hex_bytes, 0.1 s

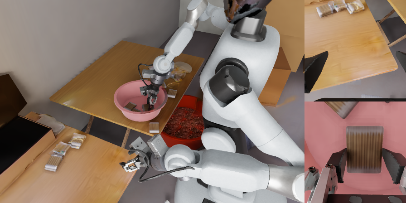R -25 951 1073, -25 97 -4, -16 0 99, 53. L -98 789 593, -63 58 52, 64 0 77, 98. Camera 970, 0 65 76, 100 0 0

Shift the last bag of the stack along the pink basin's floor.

8378227827F77F77E9984800800800800800800000
